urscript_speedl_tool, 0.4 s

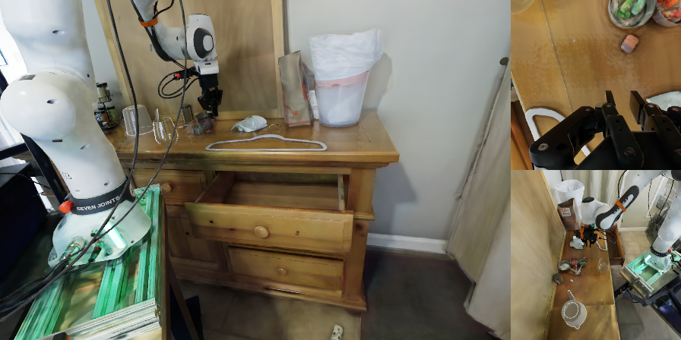R -202 255 1006, -6 100 7, 46 -4 88, 24. Camera 347, -5 46 88, 99 11 0

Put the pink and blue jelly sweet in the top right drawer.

speedl(in_tool([0.096, 0.013, 0.040, 0.00, 0.04, 0.54]), a=5)
rq_move(152)
